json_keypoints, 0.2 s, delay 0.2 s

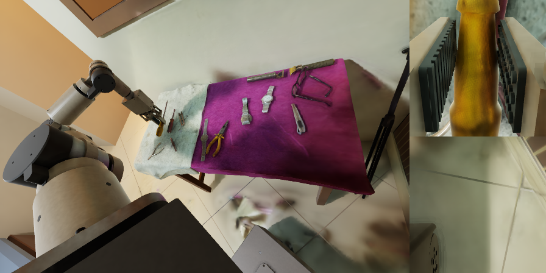R 335 -337 -271, 34 -2 -94, -1 -100 2, 76. L 350 701 76, 0 0 -100, 69 -72 0, 19. Base. Head 49 69. Camera 327 41 579, 12 62 -77, 62 -65 -43
{"right": {"points": [294.1, -334.2, -158.1, 335.2, -289.2, -272.0, 334.5, -384.8, -269.9]}, "left": {"points": [350.2, 700.7, 195.6, 363.8, 686.6, 75.6, 337.0, 714.7, 75.6]}, "base": [0.0, 0.0, 0.000], "head": [0.863, 1.206]}

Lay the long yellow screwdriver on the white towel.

{"right": {"points": [294.1, -334.2, -158.1, 335.0, -289.2, -272.0, 334.3, -384.8, -269.9]}, "left": {"points": [303.8, 785.2, 187.8, 310.0, 777.8, 67.8, 297.8, 793.6, 67.8]}, "base": [0.0, 0.0, 0.001]}
